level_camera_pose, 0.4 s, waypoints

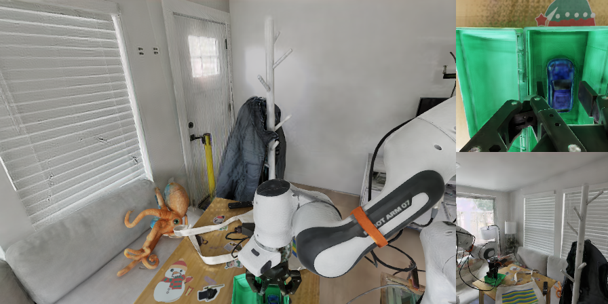R 83 587 403, 1 100 0, 99 -1 -11, 43. Camera 629, -2 37 93, 100 6 0
R521647351501600500599499489043

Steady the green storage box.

R521646351500600500586500449054
